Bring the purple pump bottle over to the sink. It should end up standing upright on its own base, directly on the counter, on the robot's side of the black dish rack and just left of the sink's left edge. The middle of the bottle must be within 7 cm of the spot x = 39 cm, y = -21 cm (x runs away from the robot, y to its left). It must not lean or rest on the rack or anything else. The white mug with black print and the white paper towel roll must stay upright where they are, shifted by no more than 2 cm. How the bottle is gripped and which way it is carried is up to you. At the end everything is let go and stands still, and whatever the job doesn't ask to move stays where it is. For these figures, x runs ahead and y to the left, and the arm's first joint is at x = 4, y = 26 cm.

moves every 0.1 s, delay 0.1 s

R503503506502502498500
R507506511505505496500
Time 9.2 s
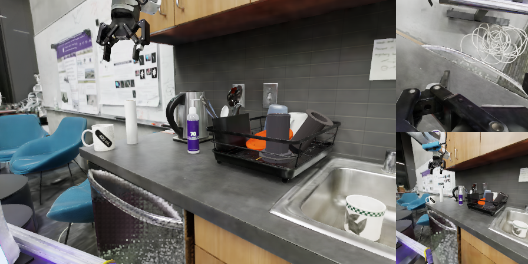C511 R451480406488596475405496531088e387417328

R513512522509510491500
R517517529513514488500
R519521533515516487500
R518522533516517486500
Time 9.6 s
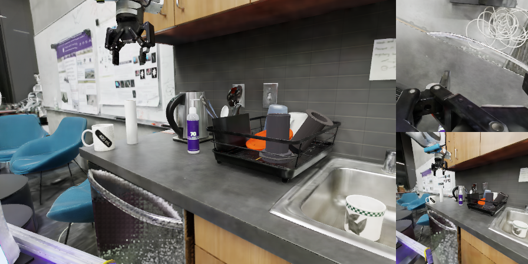C511 R456483413495599484408501538088e387417329

R516522533517517486500
R515521532517518485500
R514521531517518485500
R514521530517518485500
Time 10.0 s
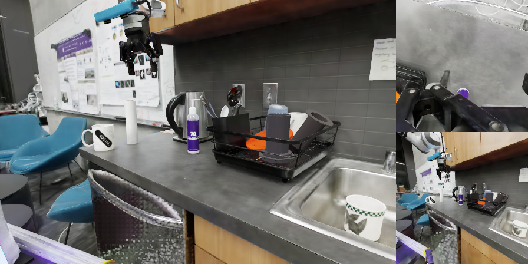C511 R462489425507600500416506554088e385417329

R516522529516517484500
R517522528516517484500
R517523528516517484500
R518524528516518484500
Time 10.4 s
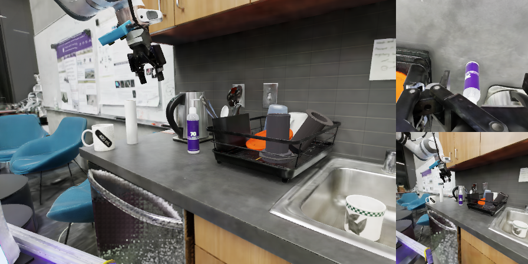C511 R468495436523596514427508568088e383417330

R520526528516518485500
R520527529515517485500
R521528527515517486500
R520526525513515488500
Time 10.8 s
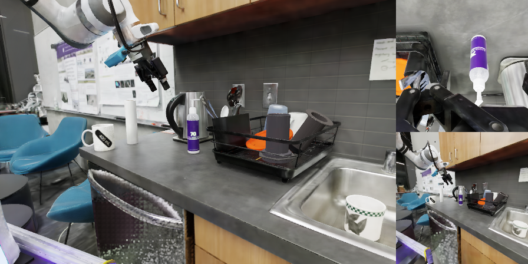C511 R474502446542588524441506581088e382416336

R516522519511512491500
R514519515509509493500
R513515512507507495500
R511512509505506496500
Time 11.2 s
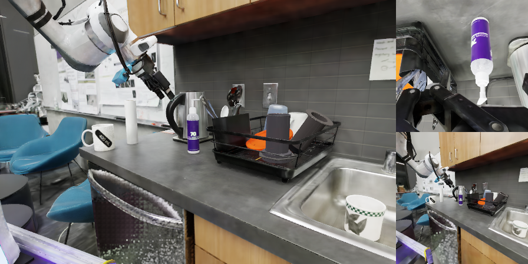C511 R478508452553580527452502587088e384416345

R510510508504504497500
R510507508503503497500
R509506507502502498500
R509506507
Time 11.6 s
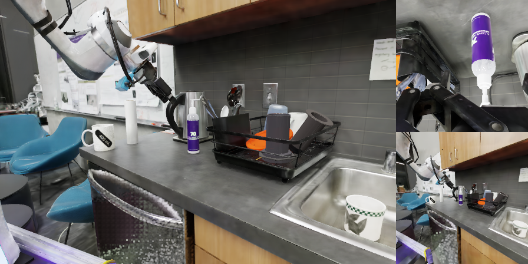C511 R480512454557578528455501589088e385415350

R509506507
R508505507
R507503505
R505501504
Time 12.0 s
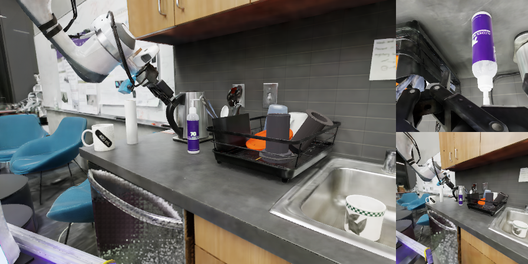C511 R482514455557577527456501590088e387415352

R504500503
R503499503
R502499502
R502499502
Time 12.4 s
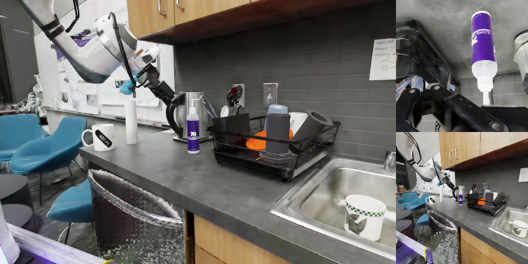C511 R483514455557577527456501590088e388415353

hold
hold
hold
hold
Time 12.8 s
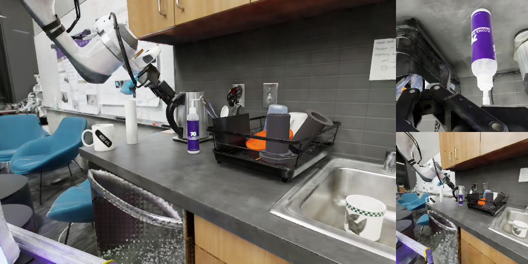C511 R483514456558577528456500590088e389416354

hold
R505507504
R511514509
R519524516
R526531521
R525530522
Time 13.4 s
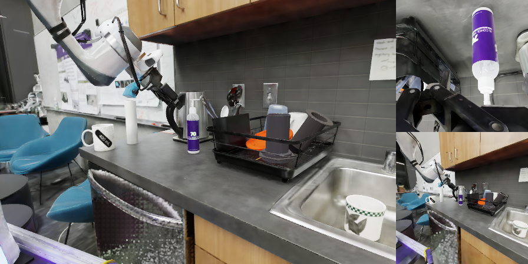C511 R486517457559576527456502590088e393416356

R526531523
R524529521
R522527519
R519522516501500501500
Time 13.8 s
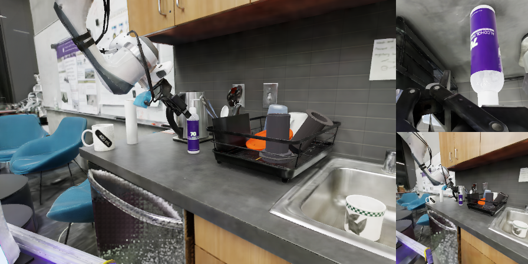C511 R493526462558577528456500590088e406418362

R516518512
R514515509
R513512506
R511510504
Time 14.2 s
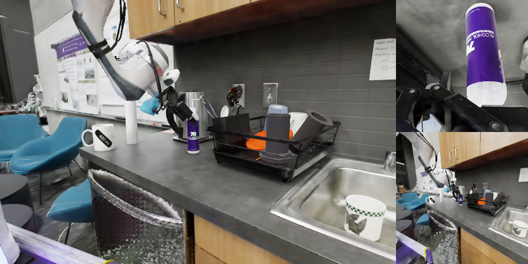C511 R497532466557577530455499589088e415421366

R510508503
R508506502
R507506502
R507507501
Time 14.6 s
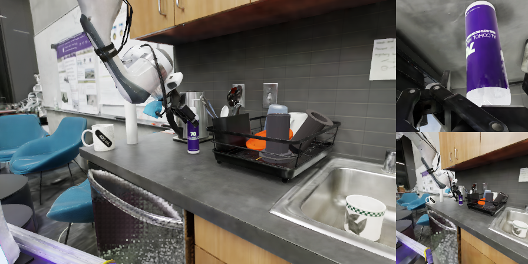C511 R499534467556577530455498589088e418423367

R507507500
R506505500
R504503499
R503501499
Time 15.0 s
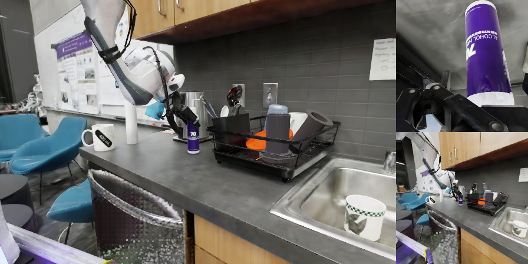C511 R500536468556577530455498589088e420424368

R502501498
R502500498
R502500498
hold
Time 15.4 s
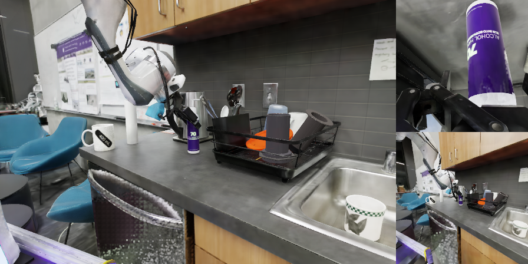C511 R501536468556577530455498589088e420424368

hold
hold
R500500499500500500460
R500500499500500500460
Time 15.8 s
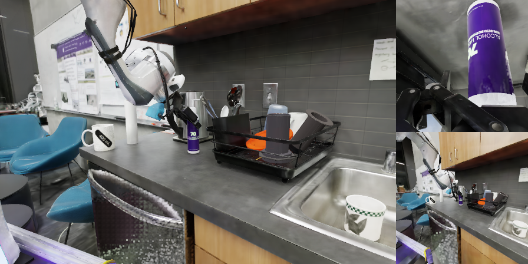C511 R501536468557577529456500590087e420424369

R500500499500500500460
R499500499500500500460
R499500500500500500460
R499500500500500500460
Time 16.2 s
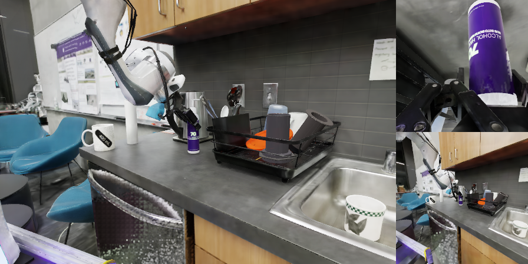C511 R501536468557577529456500590053e420424369

R499500499500500500460
R499500499500500500460
R499500499500500500460
hold
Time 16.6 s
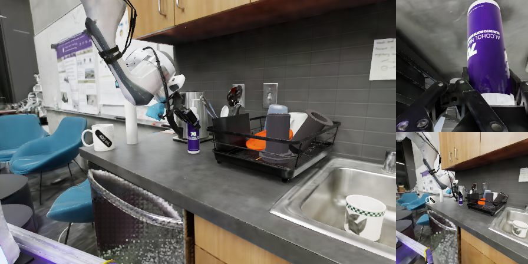C511 R501536468557577529456500590048e420424369

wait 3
R499494499
R499488499
R499474499
R499460499
R498462499
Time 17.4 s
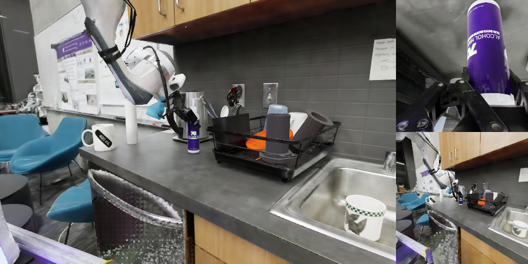C511 R501534468557577528457499590048e419423368

R497471498
R497483496
R498492495
R499495496
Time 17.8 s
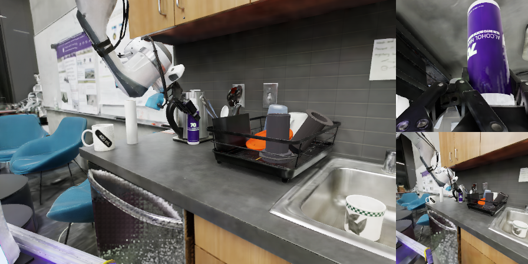C511 R501527468558576529457499590048e415421366

R500495497
R500494497
R500494498
R500496498
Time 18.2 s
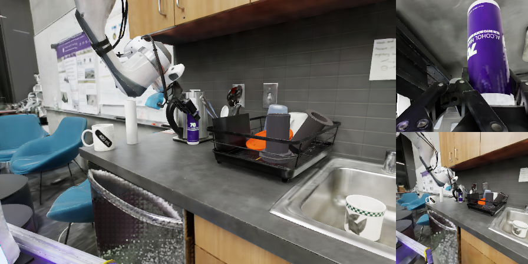C511 R501527468557577528456499590048e414421366

R500498499
hold
hold
hold
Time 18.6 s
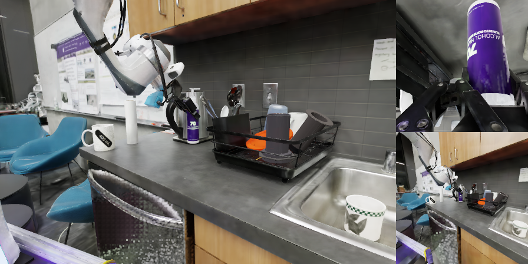C511 R501526467557577528456500590048e413421365

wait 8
R500500502
hold
hold
hold
R492499495
R484497487
R474495476
R468492465
R464489457
R466487450
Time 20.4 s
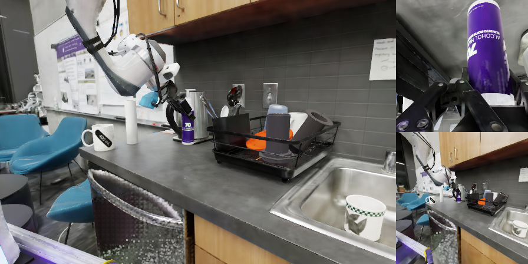C511 R495526464556578530454499589048e409419363

R468487446
R471488444
R475488442
R479489442
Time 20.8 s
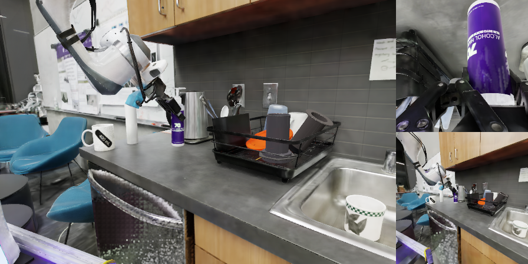C511 R486525452556578529455499589048e396416357

R481489442
R487489443
R491490444
R495490446
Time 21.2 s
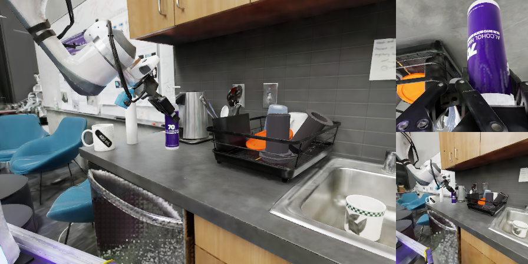C511 R483523436556578528456500590048e385415349

R501491449
R506492451
R509492454
R515493457
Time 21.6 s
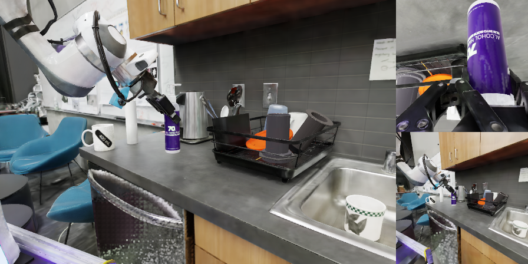C511 R486522421557577527457500590048e379416342

R519494461
R521495464
R525497467
R528498469
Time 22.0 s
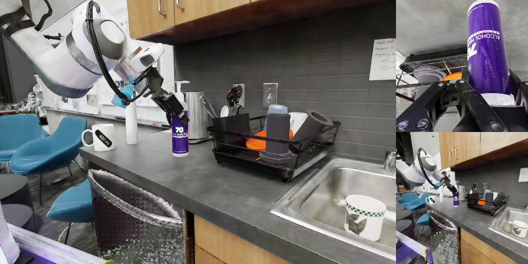C511 R493520407558577527457500590048e380417336

R531500472
R535502475
R540502478
R543503479
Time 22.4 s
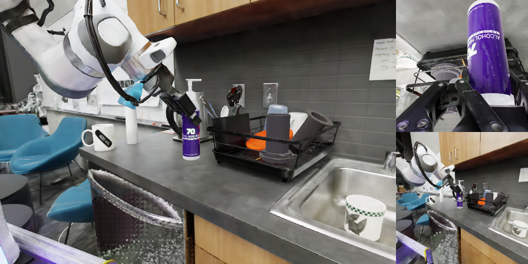C511 R502520397558576528457499590048e384417331

R546505481
R548506482
R549506483
R550508485498498500490
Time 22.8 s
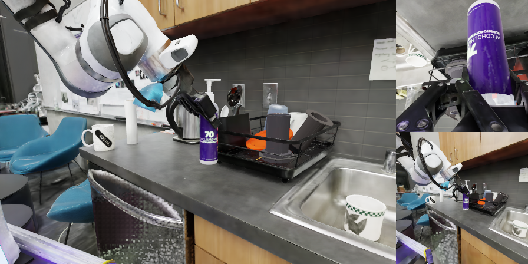C511 R513521389557577529457498590048e394417328

R551510487497498499490
R550510488497498499490
R538507493497498498490
R534508495497498498490
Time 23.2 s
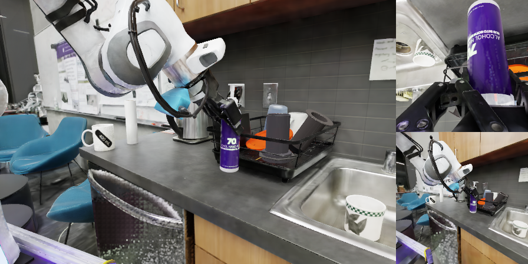C511 R526524384556577529457497590048e405419327

R530509497498498498490
R529510497498499498490
R525507498498499498490
R521506500498498498490
